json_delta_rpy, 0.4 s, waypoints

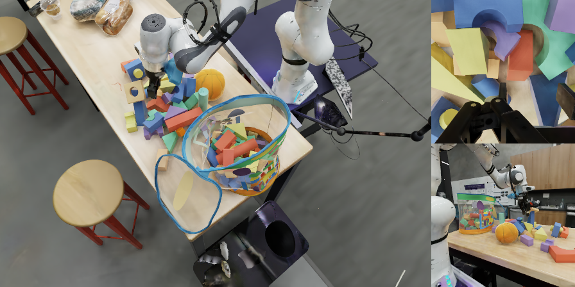R 564 -174 127, 11 -12 -99, 68 73 -1, 56. Camera 770 551 1073, -25 -38 -89, -83 55 0

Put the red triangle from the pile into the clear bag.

{"arm": {"position": {"x": 6.0, "y": -9.0, "z": -79.3}, "rotation": {"roll": 0.0, "pitch": 0.2, "yaw": 0.1}}}
